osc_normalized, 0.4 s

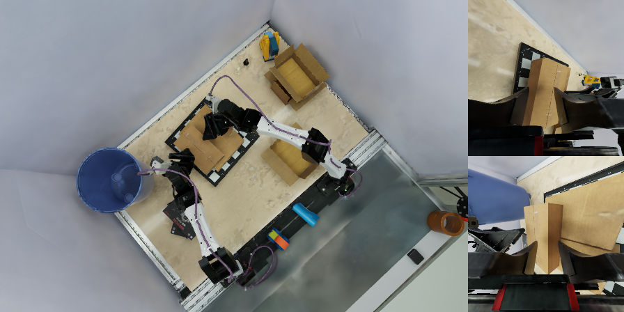R 514 22 149, 46 67 -58, 7 -68 -73, 49. L 508 155 159, 75 -24 -61, 27 -74 62, 56. Camera 276 84 1353, 8 -7 -99, -66 -75 0

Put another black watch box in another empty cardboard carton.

[-0.006, 0.006, -0.013, 0.001, 0.003, 0.005, -0.11, 0.002, -0.004, -0.006, -0.005, -0.003, 0.003, -0.27]
